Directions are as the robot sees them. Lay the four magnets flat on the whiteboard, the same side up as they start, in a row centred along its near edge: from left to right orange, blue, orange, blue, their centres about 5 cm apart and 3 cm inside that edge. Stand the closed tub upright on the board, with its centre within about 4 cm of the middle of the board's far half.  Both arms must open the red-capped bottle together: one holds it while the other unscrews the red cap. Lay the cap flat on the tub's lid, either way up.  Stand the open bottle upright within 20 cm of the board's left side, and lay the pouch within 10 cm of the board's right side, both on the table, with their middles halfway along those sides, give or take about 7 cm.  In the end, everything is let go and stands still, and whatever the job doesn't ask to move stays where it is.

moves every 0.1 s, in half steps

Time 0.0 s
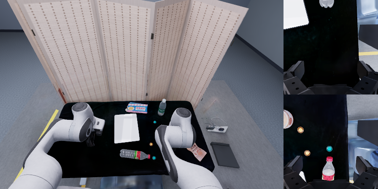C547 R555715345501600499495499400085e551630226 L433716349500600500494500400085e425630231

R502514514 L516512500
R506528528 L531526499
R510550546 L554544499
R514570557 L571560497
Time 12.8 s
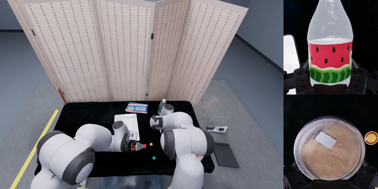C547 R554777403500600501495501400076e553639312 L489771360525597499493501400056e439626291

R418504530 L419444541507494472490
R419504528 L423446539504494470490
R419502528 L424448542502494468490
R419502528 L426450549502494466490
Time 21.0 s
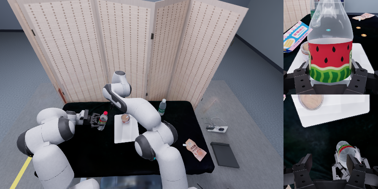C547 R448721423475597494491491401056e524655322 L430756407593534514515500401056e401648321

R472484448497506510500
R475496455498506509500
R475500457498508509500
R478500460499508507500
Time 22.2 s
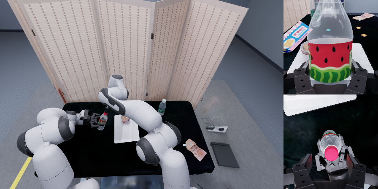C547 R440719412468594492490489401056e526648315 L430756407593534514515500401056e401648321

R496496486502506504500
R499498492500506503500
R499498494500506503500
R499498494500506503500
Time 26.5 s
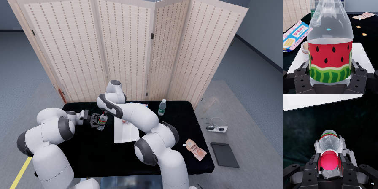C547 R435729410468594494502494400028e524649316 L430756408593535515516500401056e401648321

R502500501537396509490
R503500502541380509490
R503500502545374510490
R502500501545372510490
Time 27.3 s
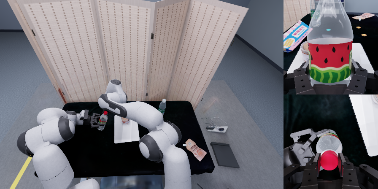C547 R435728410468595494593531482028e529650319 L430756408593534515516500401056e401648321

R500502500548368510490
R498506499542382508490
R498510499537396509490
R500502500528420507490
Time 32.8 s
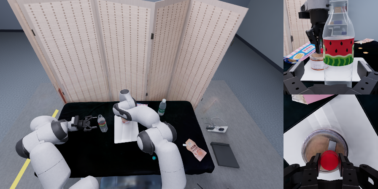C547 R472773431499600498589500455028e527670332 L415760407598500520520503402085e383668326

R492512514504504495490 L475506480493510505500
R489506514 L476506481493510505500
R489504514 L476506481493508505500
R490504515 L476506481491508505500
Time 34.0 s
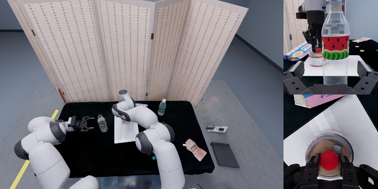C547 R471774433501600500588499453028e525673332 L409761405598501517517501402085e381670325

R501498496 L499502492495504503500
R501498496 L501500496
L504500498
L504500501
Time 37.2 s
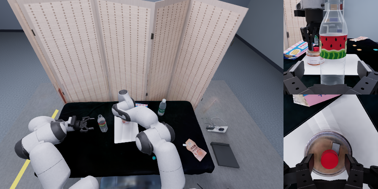C547 R471774432501600500588499453050e526672332 L409761404599503515516500401085e382669326

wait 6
R503482502
R507462501
R531454499500510500500
R555450495497520500500
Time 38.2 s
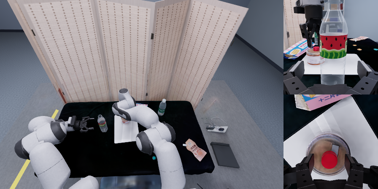C547 R473770434501600501588499452050e527670332 L409761404599503516516500401085e382669326

R578464488497530500500
R592480481497538500500
R595496473496540502500
R592504473498542503500
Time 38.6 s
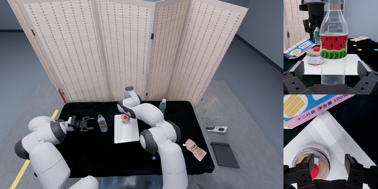C547 R487766435503600500580498440050e532665331 L409761404599503516516500401085e382669325

R588512473499544504500
R587514474499544504500
R584518474500544503500
R583520476502544504500
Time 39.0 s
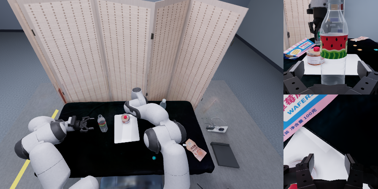C547 R501769434503600499567497426050e537660329 L409761404599503516516500401085e382669325

R581524478502544504500
R581526478501544506500
R583526479501544506500
R583526482501544506500
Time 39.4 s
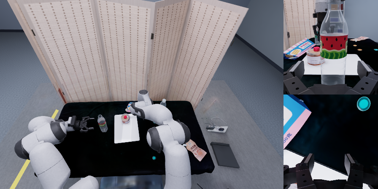C547 R514773433503600498553497415050e540658329 L409761404599503516516500401085e382669325

R582526483502544504500
R580526482502546504500
R579526484502546504500
R579526484502546504500
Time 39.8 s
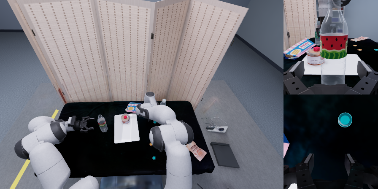C547 R527778432503600498536497407050e544658329 L409761404599503516516500401085e382669325

R579524484502544504500
R572524486502542504500
R556518488503534505500
R541522489505530504500
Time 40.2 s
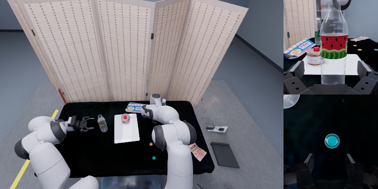C547 R538782431502600498521497402050e547658330 L409761404599503516516500401085e382669325

R529524492505526504500
R522526492503524502500
R518526494502520504500
R512528497502518504500
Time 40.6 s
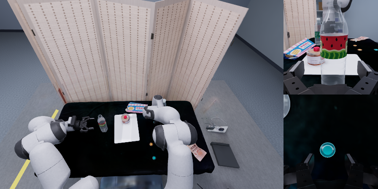C547 R542784430502600497515497401050e548658330 L409761404599503516516500401085e382669325

R508530499502514504500
R506530502503512502500
R503530502503512502500
R505530504505512504500
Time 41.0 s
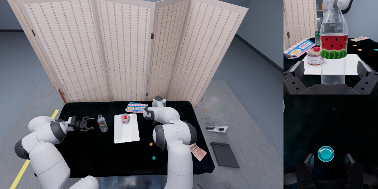C547 R543787429502600497514497401050e548660331 L409761404599503516516500401085e382669325

R503524505505510504500
R503518505503510502500
R503512502503510502500
R502508504503510502500
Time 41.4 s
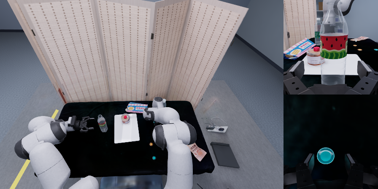C547 R543789429502600497514497401050e548661331 L409761404599503516516500401085e382669325

R503508505503510502500
R503508505503510502500
R502508504503508502500
R502506501502506501500
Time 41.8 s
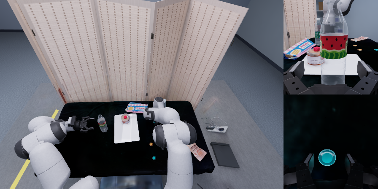C547 R543790430501600499510499401050e548661331 L409761404599503516516500401085e382669325

R498504499
hold
R496500499
hold
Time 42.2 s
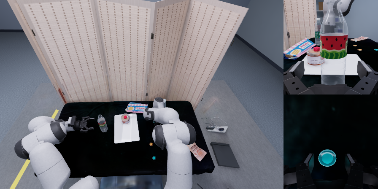C547 R543790430500600499509499400050e548661332 L409761404599503516516500401085e382669325

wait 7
R501498498
R501496498
R501496498
R501496498
R501496498
R501496498
R501496498500500500462
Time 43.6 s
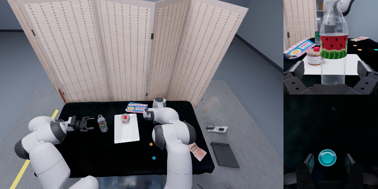C547 R543790430501600499509499400049e548661332 L409761404599503516516500401085e382669325

R501496498500500500462
R501496498500500500464
R500500497500500500478
R501502496500500500485
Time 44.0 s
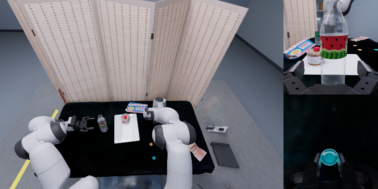C547 R543790430501600499509499400026e548661331 L409761404599503516516500401085e382669325

R500502497500500500485
R500502497500500500485
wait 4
R497482495
R495462493
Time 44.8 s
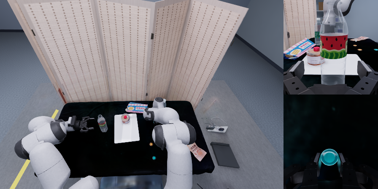C547 R543789430501600499509499400026e547660331 L409761404599503516516500401085e382669325

R479446478
R460434466
R441444449
R427460437
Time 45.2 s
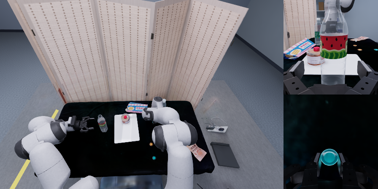C547 R539783425500600499509499400026e546655327 L409761404599503516516500401085e382669325

R422476431
R424488432
R427492435
R429490439
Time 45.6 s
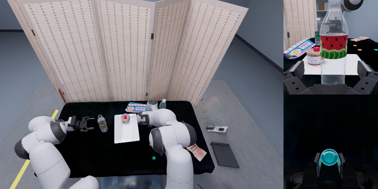C547 R527783415500600498509498400026e542649322 L409761404599503516516500401085e382669325

R430488440
R431486443
R431486443
R431486443
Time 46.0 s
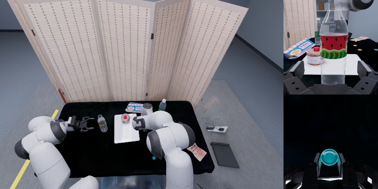C547 R516783405500600498509498400026e538646318 L409761404599503516516500401085e382669325

R431486443
R431486443
R429486444
R436486449
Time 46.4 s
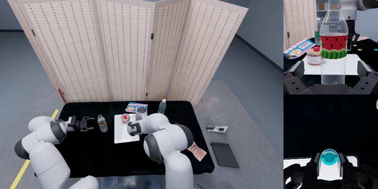C547 R506784395499600497508497400026e535643314 L409761404599503516516500401085e382669325

R452486464
R460490473
R469494481
R471498485
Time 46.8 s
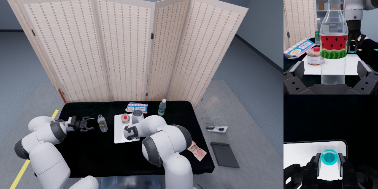C547 R499784389499600497508497400026e532642311 L409761404599503516516500401085e382669325

R474498487
R479496494
R486498502
R489502507
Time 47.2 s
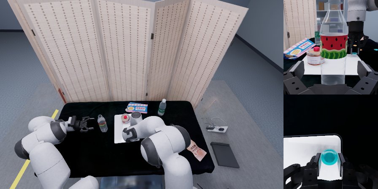C547 R497785387499600497508497400026e531642311 L409761404599503516516500401085e382669325

R491506508
R490510510
R490514510
R489514511
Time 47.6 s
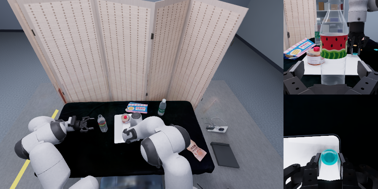C547 R497786386499600498508498400026e531642311 L409761404599503516516500401085e382669325

R489512514
R488510516
R489508517
R489506517
